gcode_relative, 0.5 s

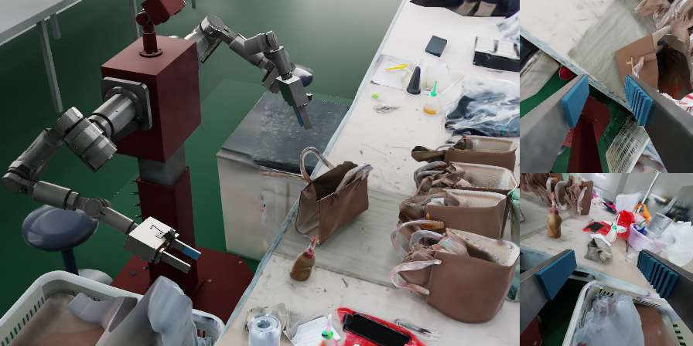R 288 -392 179, 94 0 -34, 11 -94 32, 74. L 409 250 279, 41 -6 -91, 55 -78 30, 41. Camera 885 -1471 1295, -29 77 -56, 94 35 0

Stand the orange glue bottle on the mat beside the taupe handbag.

T2 G91 G1 X-1.2 Y36.2 Z0.9 A3.7 B6.4 C-6.6 S40.9
